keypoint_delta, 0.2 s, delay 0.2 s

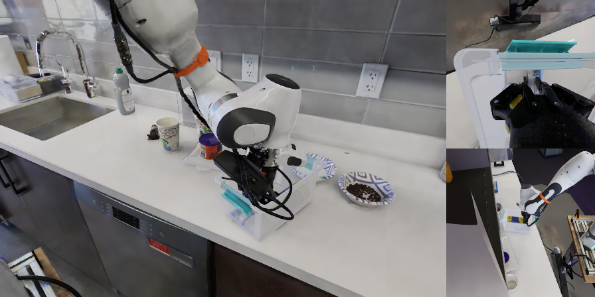R 70 478 504, -11 99 8, -64 -14 76, 29. Camera 518, -1 51 86, 100 1 0

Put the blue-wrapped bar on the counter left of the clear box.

R494515493499501501491497506
